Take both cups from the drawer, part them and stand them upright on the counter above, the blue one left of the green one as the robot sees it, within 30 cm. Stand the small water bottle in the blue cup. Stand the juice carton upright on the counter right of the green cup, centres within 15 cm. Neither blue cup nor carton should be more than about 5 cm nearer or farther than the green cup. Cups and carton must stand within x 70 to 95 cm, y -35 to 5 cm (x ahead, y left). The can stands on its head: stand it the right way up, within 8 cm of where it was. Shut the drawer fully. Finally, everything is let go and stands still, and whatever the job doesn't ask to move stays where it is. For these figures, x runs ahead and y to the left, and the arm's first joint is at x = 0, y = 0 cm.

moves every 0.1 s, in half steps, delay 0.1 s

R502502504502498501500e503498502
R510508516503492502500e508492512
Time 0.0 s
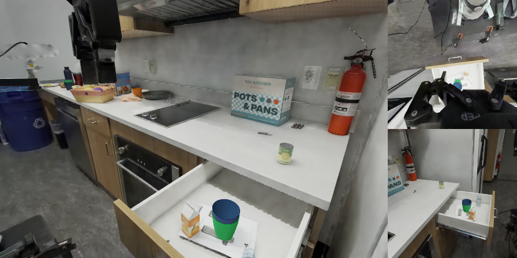C521 R465511321502599485437513577088e370451258

R522516533509484505500e517484524
R538528555514474508500e530474539
R554540573520466511500e547466557
R572550583523460513500e560458573
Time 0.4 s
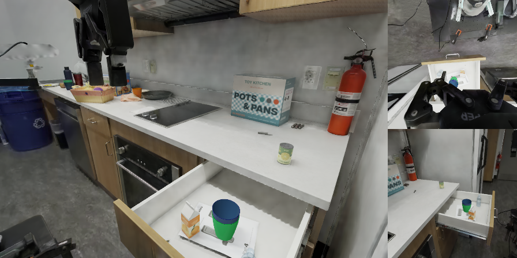C521 R468513326502599490431509572088e372450259

R589560591526456513500e575456585
R605566593528454510500e589456594
R619570592531454506500e602460596
R631574586532456502500e611466598
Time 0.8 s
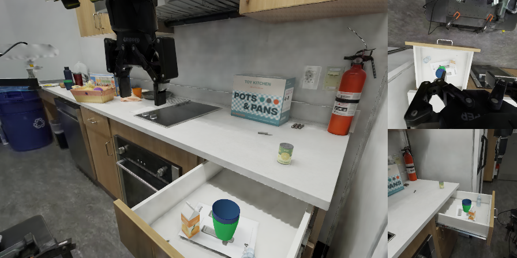C521 R478522339499600505417497556088e380445268

R638578576531458496500e618474593
R643582565530460491500e621482588
R642586549527464488500e622492581
R638586535524470486500e619500572
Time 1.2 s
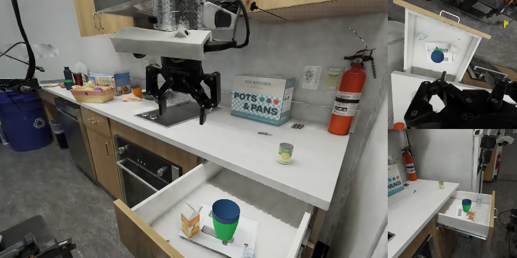C521 R496535349499598521407491537088e395441280

R631582522519474482500e612506561
R619576510516478482500e601510552
R603566505512482484500e589514542
R584550500508486486500e572514532
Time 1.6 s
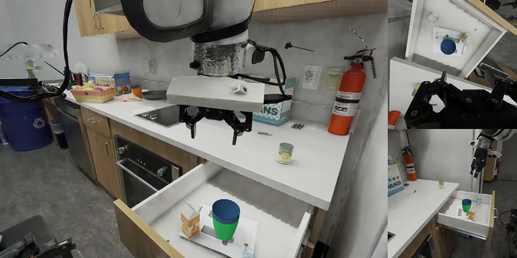C521 R513548351503595530403496525088e409441288

R562532503506490489500e551510523
R541514507505494494500e532508515
R527500508504496495500
R519494508504496495500
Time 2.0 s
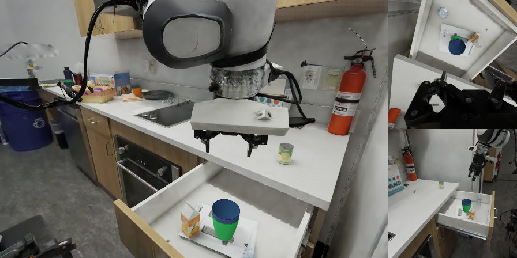C521 R520554350506595532402499521088e416442291

R517492508
R515494507
R513494506
R512496504
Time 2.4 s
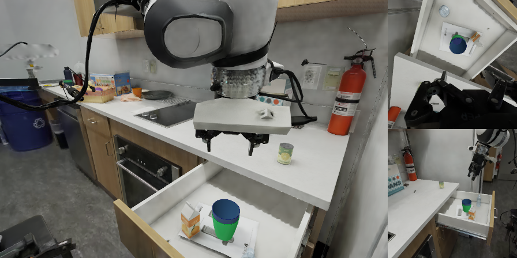C521 R521553351507594533402500520088e417442291

R509500502
R506502502
hold
hold
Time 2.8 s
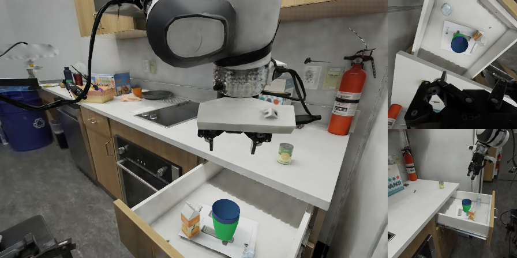C521 R523553351507594534402500519088e417443292

hold
hold
hold
hold
R504522498498506503460
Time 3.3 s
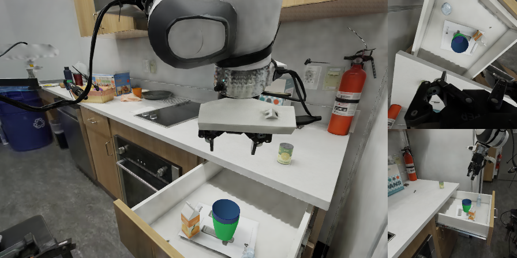C521 R523553351507594534402500519088e418443292

R508546499497512508460
R514574498493520512460
R520592501492524514460
R524600501490526515462
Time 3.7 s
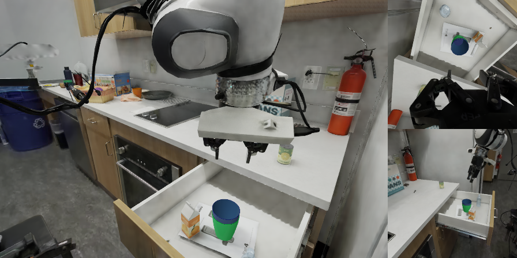C521 R524561350505595532403497525057e422444294

R528600504490526515471
R529598502489526514481
R530596504489526514490
R528596504487524513500
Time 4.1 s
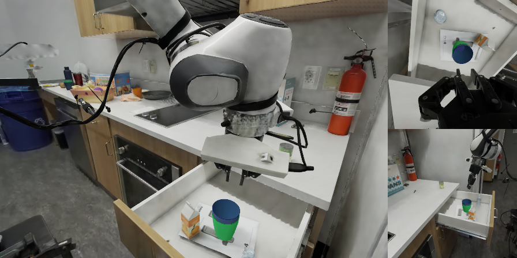C521 R527575350502596528407491537028e433449298

R528596504487524513500
R522568505490518510500
R519562502489514507500
R517556501492510504500
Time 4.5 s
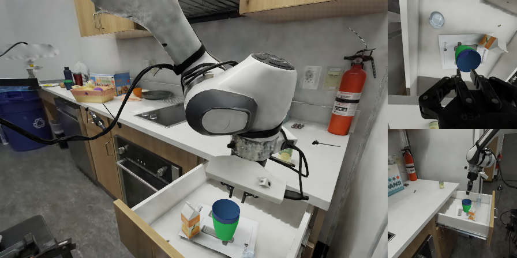C521 R529588351498597525412487545028e442454302

R513552500492510504500
R508538499493508502500
R507534501494506501500
R504530501494504501500
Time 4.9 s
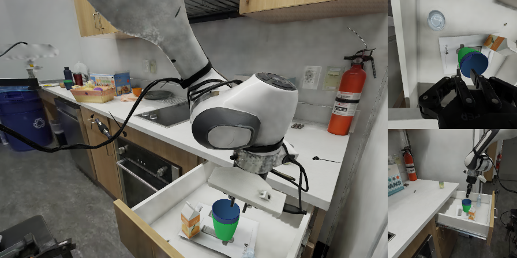C521 R530594351497597524413486548028e446458304

R503526502
R503524502
R503522502
R502522504
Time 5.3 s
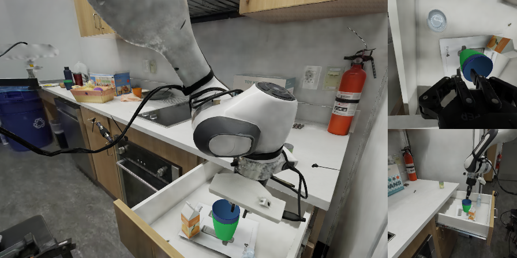C521 R531598350497597523413486548028e448460305

R502520504
R501520506
R501514506
R501508506
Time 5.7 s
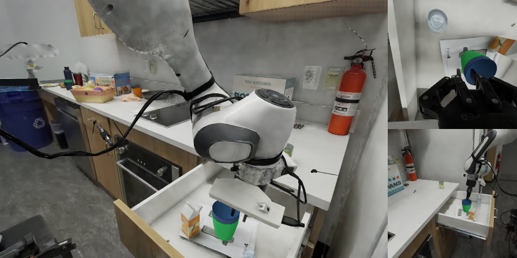C521 R531601350497597522414486548028e450461306

R501502506
R501500506
R499498504
hold
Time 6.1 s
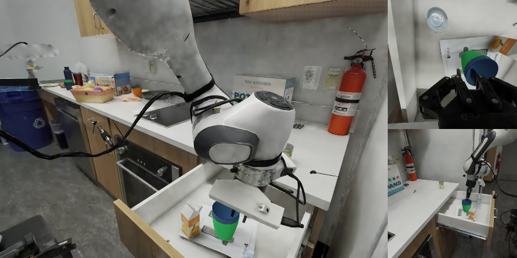C521 R531602351497597522414486548028e450462306

hold
R501500496
R501500496
R501500496
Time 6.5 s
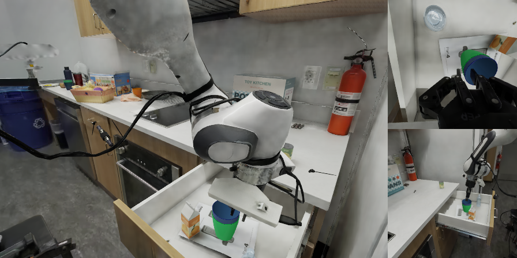C521 R531602351497598522414487549028e450462307

hold
hold
hold
hold
R497500500500500500472
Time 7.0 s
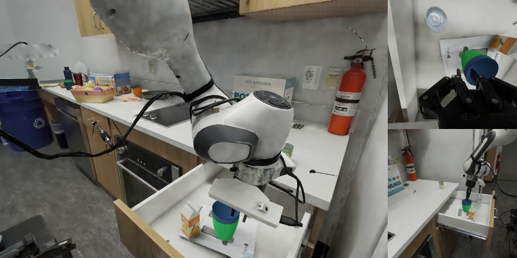C521 R531602351497598522414487549028e450462307

R498500499500500500472
R498500499500500500475
R498500499500500500485
R498498499500500500494
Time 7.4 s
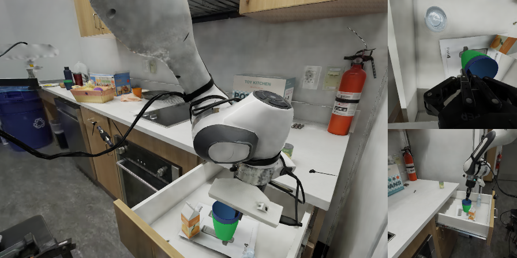C521 R531602351497598522414487549005e450462307

hold
R494458498
R492416497
R488370496
R481336495
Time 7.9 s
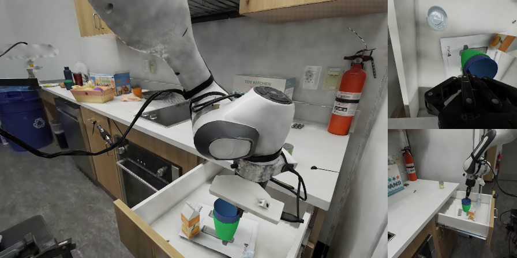C521 R532598351498598522414487550003e448460306

R478320503
R477320510
R479340529
R484360549
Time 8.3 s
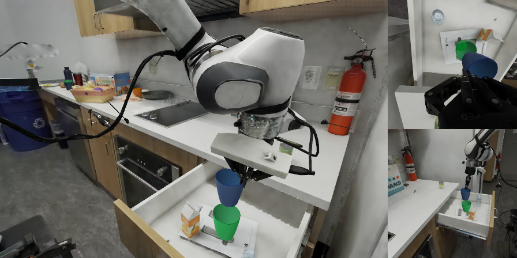C521 R532573353499597523414487550003e437452302

R490398564
R495428570
R498458577495498503498
R499476581495498503498
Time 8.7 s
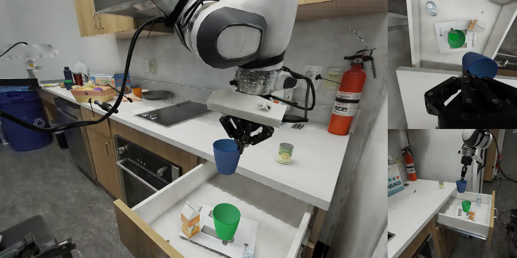C521 R531557363499597523414487550003e431449301

R503490587496498505498
R506500592496498505498
R508504593496498505498
R510506594495498503498
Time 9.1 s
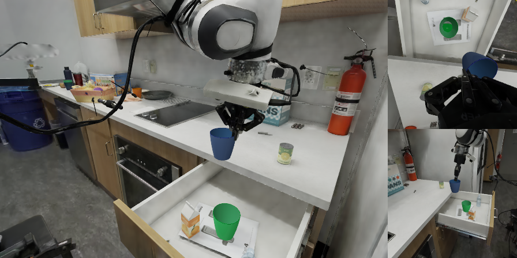C521 R530554379499597524414487550003e433451306

R510506594
R510504594
R510504594
R511504593
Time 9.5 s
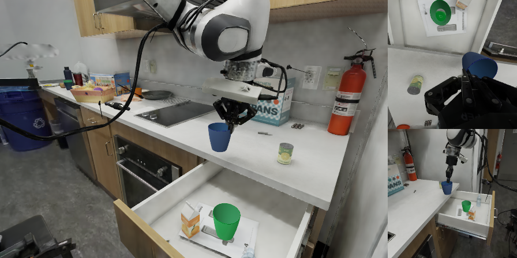C521 R530555391499597523414487550003e437454311

R511504593
R512502594
R511502596
R511502596
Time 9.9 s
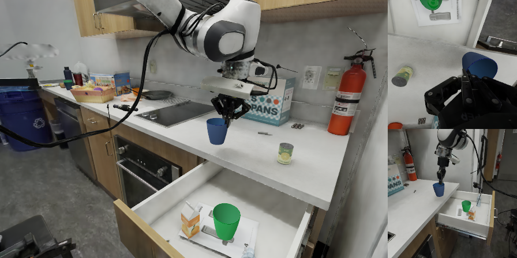C521 R529555407499597523414487550003e441460318

R513502567
R514512560
R514518550
R513520548
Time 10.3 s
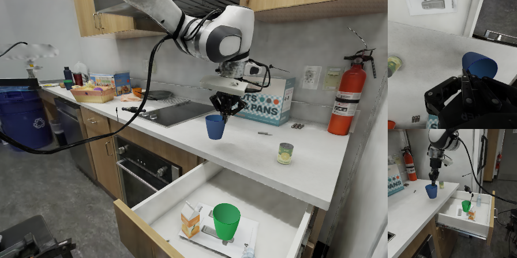C521 R530557418498597523414487549003e444466324

R510516536
R509518525
R509520515
R508520506
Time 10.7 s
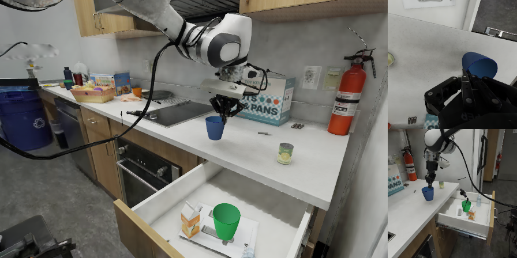C521 R530560422498597523414487549003e446470327

R508520506
R506518505
R507516508
R507516508
